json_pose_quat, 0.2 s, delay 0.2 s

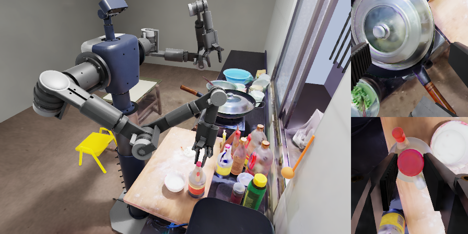R 525 -204 251, -7 -24 -97, -97 25 0, 27. L 461 377 512, 28 -2 -96, -68 -71 -18, 75. Camera 628 -815 920, -28 78 -56, 94 34 0
{"right": {"position": [0.525, -0.204, 0.251], "rotation": [0.102, 0.606, -0.785, 0.076], "gripper": 0.027}, "left": {"position": [0.461, 0.377, 0.512], "rotation": [0.043, -0.915, 0.376, -0.137], "gripper": 0.075}}

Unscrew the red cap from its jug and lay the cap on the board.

{"right": {"position": [0.526, -0.209, 0.247], "rotation": [0.101, 0.607, -0.784, 0.082], "gripper": 0.000}, "left": {"position": [0.461, 0.376, 0.512]}}
